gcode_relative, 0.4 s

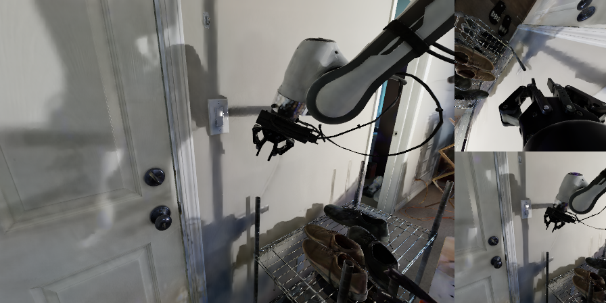R 547 122 301, 48 -4 -87, 73 57 38, 36. Camera 141 554 476, 80 -55 -27, -57 -82 -4

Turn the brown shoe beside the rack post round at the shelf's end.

G91 G1 X-24.3 Y-30.9 Z-43.7 A6.9 B4.1 C-13.8 S36.0
